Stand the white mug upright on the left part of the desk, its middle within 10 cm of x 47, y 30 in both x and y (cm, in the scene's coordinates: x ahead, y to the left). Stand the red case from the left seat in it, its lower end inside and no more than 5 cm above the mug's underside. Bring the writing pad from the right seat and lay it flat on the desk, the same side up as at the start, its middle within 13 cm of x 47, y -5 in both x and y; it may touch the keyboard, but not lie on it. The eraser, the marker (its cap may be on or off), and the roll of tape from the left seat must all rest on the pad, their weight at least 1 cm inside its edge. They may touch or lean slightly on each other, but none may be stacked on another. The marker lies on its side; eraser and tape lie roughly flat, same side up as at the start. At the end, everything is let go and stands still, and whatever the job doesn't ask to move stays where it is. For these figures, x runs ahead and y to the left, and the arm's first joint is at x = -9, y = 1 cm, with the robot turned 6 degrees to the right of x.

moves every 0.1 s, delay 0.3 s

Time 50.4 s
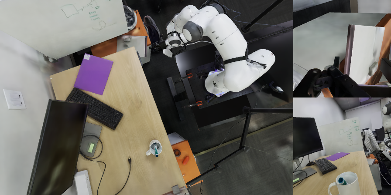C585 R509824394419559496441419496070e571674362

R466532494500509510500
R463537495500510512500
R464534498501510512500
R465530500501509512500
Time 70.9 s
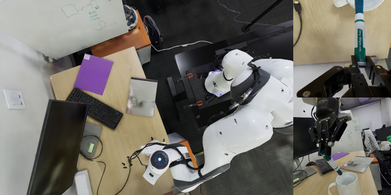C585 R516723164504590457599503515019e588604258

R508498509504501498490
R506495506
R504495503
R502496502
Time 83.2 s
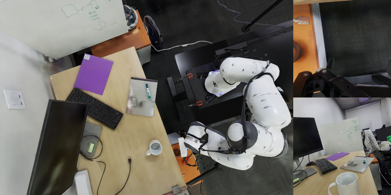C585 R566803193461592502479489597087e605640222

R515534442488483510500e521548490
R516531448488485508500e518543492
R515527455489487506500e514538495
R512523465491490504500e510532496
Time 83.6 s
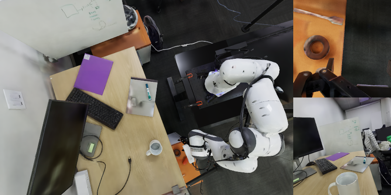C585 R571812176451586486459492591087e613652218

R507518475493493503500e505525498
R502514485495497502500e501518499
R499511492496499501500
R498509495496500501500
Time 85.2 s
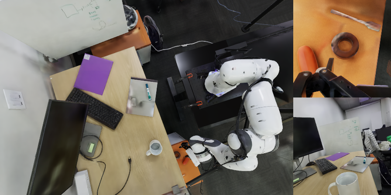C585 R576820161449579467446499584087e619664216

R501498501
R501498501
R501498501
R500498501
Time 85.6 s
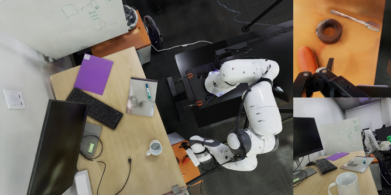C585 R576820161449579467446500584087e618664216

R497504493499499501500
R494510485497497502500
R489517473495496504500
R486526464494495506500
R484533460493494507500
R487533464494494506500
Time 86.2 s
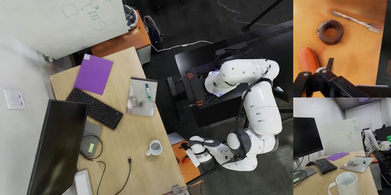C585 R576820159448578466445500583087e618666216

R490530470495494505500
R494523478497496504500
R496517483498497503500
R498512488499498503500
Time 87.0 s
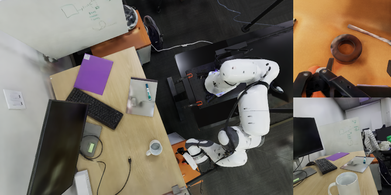C585 R570828145445571455439502579087e615680217

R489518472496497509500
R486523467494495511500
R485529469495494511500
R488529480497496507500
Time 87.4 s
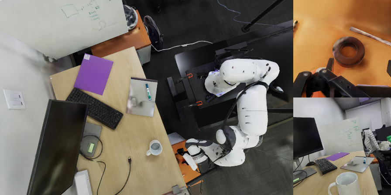C585 R569829142443568454438502579087e614682218

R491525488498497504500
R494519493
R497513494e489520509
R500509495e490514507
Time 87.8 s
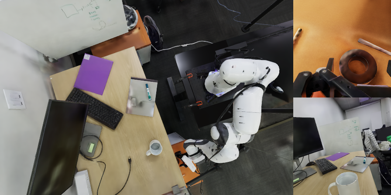C585 R565833135440561448435500576087e612693220

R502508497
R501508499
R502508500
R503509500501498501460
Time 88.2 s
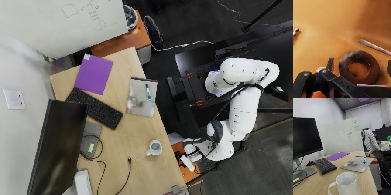C585 R563835133440560447434500575087e609697223

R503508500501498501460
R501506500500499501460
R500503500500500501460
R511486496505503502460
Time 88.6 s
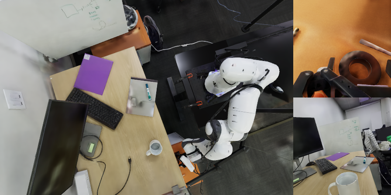C585 R563836133440560447434500575079e608698223

R522471493510506504460e506467487
R521472494509506503460
R516476497507504502490
R506484505505503500490
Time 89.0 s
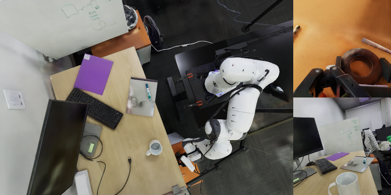C585 R564836132439559448434497575065e608699224

R499491511504503500490
R497494513503503499490
R498494511503503499490
R500494510502503499490
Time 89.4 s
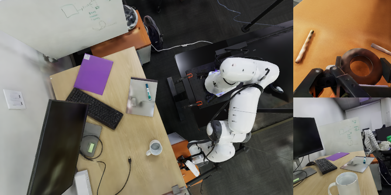C585 R569831128436560451435492576065e610696222

R501497509
R502501510
R502504509
R502505506
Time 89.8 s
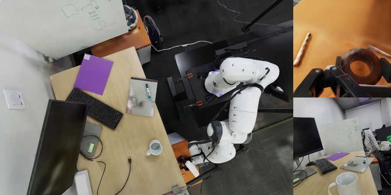C585 R568829128435560453437492577065e609693221

R502503502
R501501499
R501500497
R500500497
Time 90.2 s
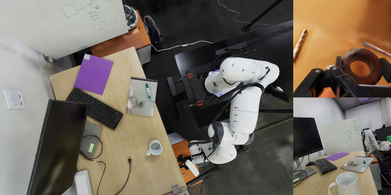C585 R568829131435562455438491578065e609691220

R499500497
R499500497
R499500497
R500501497
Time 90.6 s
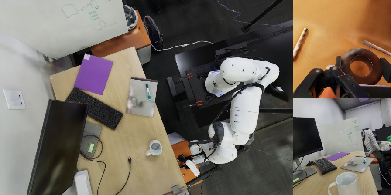C585 R569829131435562455437490577065e610691220

R500501498
R500502499
R500502500
R501502500
R498498506500499499490
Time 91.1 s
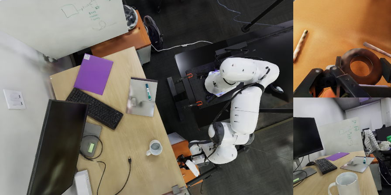C585 R569829131435561455438491578065e610691220

R496494512500499498490
R494481530501499495490
R494468545502498492490
R498452556502499490490
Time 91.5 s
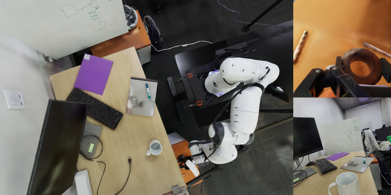C585 R568829131435561455438491578065e610690220

R501441564503500490490
R506449553503500492490
R511451551504501493490
R513454548504501494490
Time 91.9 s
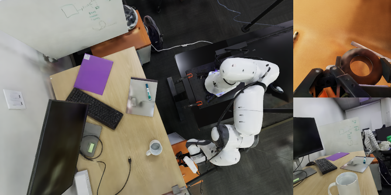C585 R565824139438563454438496578065e609680218

R514450554504501494490
R513443559503502494490
R510438561503503494490
R508436562503504494490
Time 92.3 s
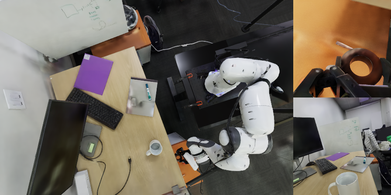C585 R565813151440567456440498580065e610662217

R505434563502504495490
R506450548502502496490
R503450550502503496490
R498452553501504497490
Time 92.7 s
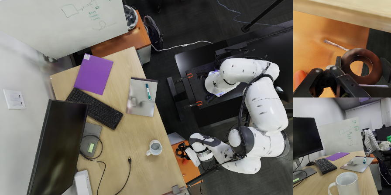C585 R565799165440570461444499583065e611645220

R492450560501505498490
R488454559500505499490
R486458555499505500490
R485462549499505501490
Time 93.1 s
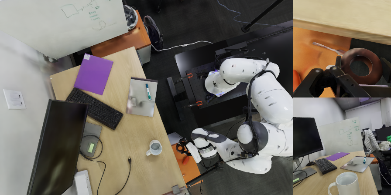C585 R563787177439571465450499587065e611631225

R482467546499505502490
R479471544498505502490
R477473543498504502490
R475476542498505502490
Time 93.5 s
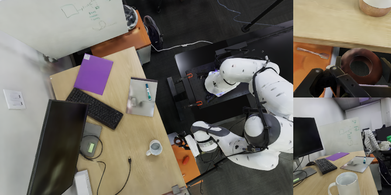C585 R556778192435570471457498590065e610621231

R474477541498505502490
R474478540498505502490
R473481539499506502490
R472482539499506502490
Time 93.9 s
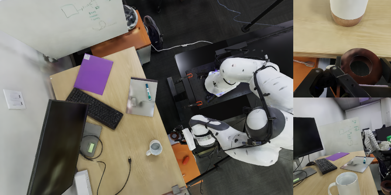C585 R548772204431568475465498594065e608616236

R472484538499506502490
R471486537498506502490
R471488537498507502490
R471489536499507502490
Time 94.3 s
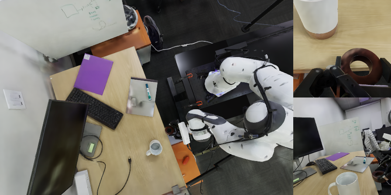C585 R538768215427565481474498596065e604613239

R470492536499507501490
R470494536499508501490
R469497536499508501490e484501506
R468501535500508501490e482506502
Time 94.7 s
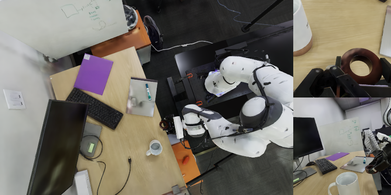C585 R527766225423563488484498599065e600613241

R468506533500508501490
R468512532500509500490
R468519532500510499490
R468524532500510499490
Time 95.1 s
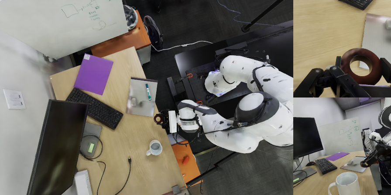C585 R517764236420560497495499600065e595613242

R469528532500511498490
R474532529501511497490
R479534525501510497490
R485532519500508497490
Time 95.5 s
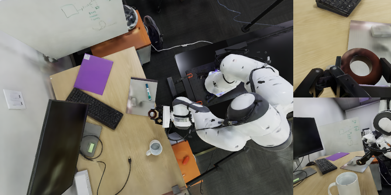C585 R506766245418558505506500600065e590618241

R491530514500506496490
R496526509500505496490
R500521506500504496490
R502517504500503496490
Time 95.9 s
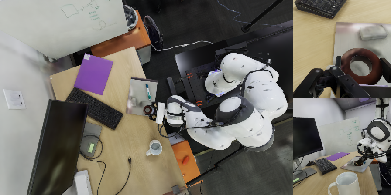C585 R498772252419557513515500599065e584625238

R504513503500502496490
R505511503500501496490
R506510503499501496490
R506510503499501496522
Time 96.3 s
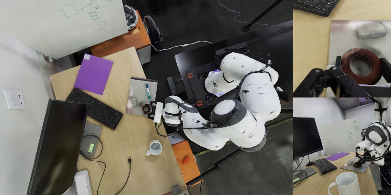C585 R496776254419556515518500598065e582629237

R506509502500501496522
R506509502500501496522
R506509502500501496515
R511499500499500491506
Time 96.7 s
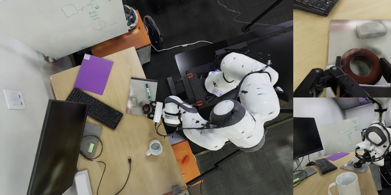C585 R496777254419556516519500598069e581630237

R515487498498499488500
R523473491497496483500
R530460484496493480500
R538458482495492479500
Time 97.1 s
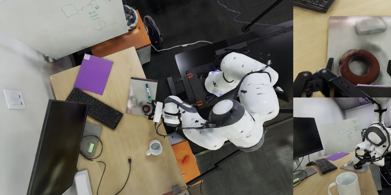C585 R498778254421560516520500598087e581629238

R545461481495491479500
R549472482496491479500
R552481482497491480500
R552490481498491480500
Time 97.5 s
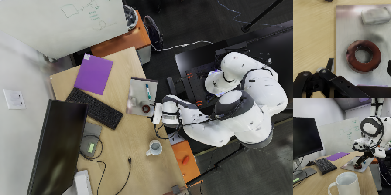C585 R505772249433574511518502598087e582620244

R552497480498491480500
R550503480499491480500
R547506480499491480500
R544509480499491481477
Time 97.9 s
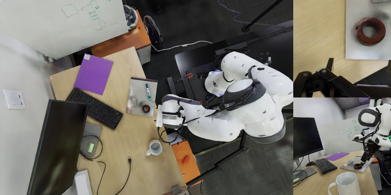C585 R518768242450586504514504599087e584612250

R543513480500491481477
R540516483501491482479
R529515489501493487490
R525515491501493489500
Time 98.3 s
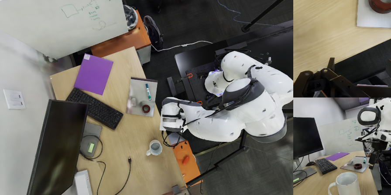C585 R533769235467595499510504599079e583612250

R522514493501494490500
R521511494501494490500
R518510494501495491500
R516508495501495493500
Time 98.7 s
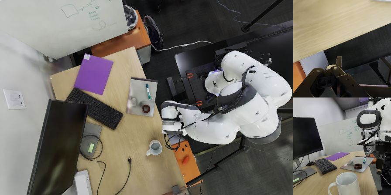C585 R542773231480598498507504600064e581616248

R513507496501495494500
R513506497500496494500
R512506497500496495500
R512506497500496495500
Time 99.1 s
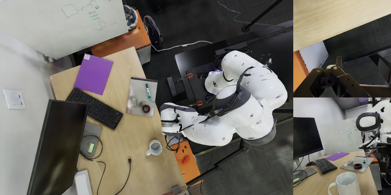C585 R546776228487599498505503600064e580619247

R511505498500496495500
R509504499501496496500
R506502500501496496500
R504502501501497497500
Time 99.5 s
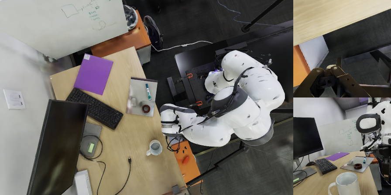C585 R549777227490599497504503600064e579620246

R503501501500497498500
R503501502500497499500
R503500503500497499500
R503500502
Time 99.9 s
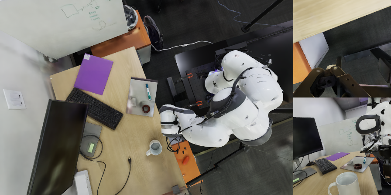C585 R550778226492600497504503600064e578621245

R503500502
R503500502
R503500501
R502500501
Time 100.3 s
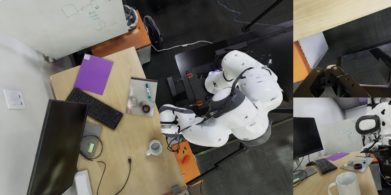C585 R550778227493600497502503600064e578621245

hold
hold
hold
hold
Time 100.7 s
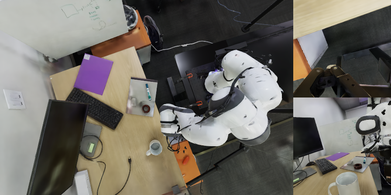C585 R551778227494600497501503600064e577621246

hold
R499505492500496502500e503505494
R499521469499486506500e505518482
R505545435498471511500e510537465
R519572396495457517500e517562448
R520565412496465514500e517557452
R542580392494459515500e525573446
